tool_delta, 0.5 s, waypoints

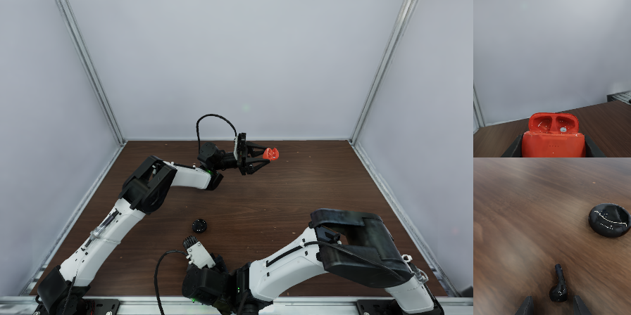R -119 642 301, -53 51 68, 78 -1 62, 35. L 95 475 581, 95 -28 -14, -10 17 -98, 50. Camera 655, 0 64 77, 100 1 0

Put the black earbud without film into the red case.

R505502505500500501499 L500500500500500500488
